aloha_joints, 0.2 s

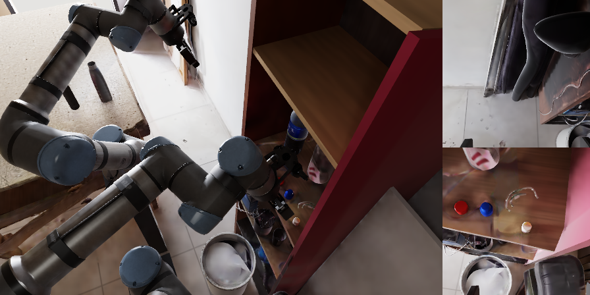R joints -69 -57 -117 -73 83 10, 392 -275 457, 40 3 -91, 15 -99 4, 87. L joints -45 -53 -111 -86 71 41, 373 304 514, 47 0 -88, -1 -100 0, 88. Camera 113 -574 1194, 23 56 -80, 92 -39 0
[-0.793, -0.923, -1.932, -1.492, 1.235, 0.716, 1.00, -1.203, -0.998, -2.038, -1.278, 1.450, 0.181, 1.00]

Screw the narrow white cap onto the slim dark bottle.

[-0.793, -0.923, -1.932, -1.492, 1.235, 0.716, 1.00, -1.075, -1.104, -2.210, -1.154, 1.466, 0.011, 1.00]
